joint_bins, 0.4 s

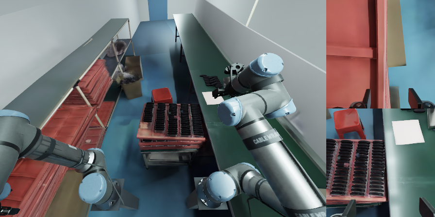R joints -72 -54 -111 -78 81 16, 381 -370 431, 48 -2 -88, -2 -100 1, 87. L joints 25 -104 -123 -39 87 118, -78 810 41, 1 9 -100, -5 -100 -9, 56. Camera -110 -53 902, 66 2 -75, -1 -100 -3

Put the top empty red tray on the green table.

128 128 128 128 128 128 254 127 111 129 144 128 127 164
